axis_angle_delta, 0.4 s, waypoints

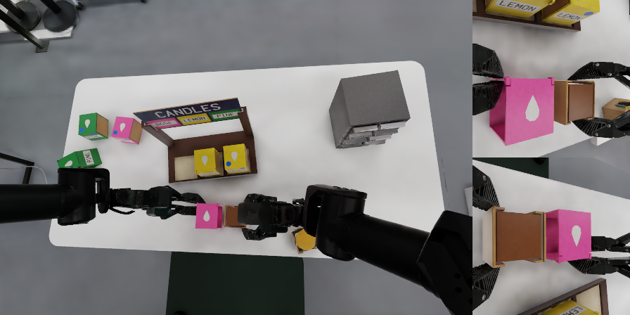R 333 -95 23, 0 64 -77, 100 0 0, 62. L 363 33 18, 1 -67 -75, -100 -2 1, 3. Camera 305 -201 861, 24 16 -96, 4 -99 -15

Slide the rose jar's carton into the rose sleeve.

right position: -0.1 0.8 -0.4; rotation: 0.78 0.00 0.63 0.5; gripper: 5.5
left position: 0.0 0.0 0.0; rotation: -0.49 -0.28 0.83 0.1; gripper: 0.0
